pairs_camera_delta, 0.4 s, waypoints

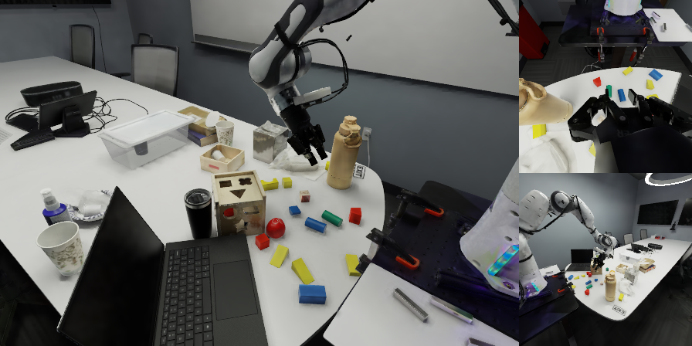R 173 -41 828, 48 88 -3, -67 35 -65, 50. Camera 609, 2 -84 -54

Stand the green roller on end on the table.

position x=-6 y=+91 z=+69 rotation rx=-2.5 ry=+4.6 rz=-4.1 grip=+1
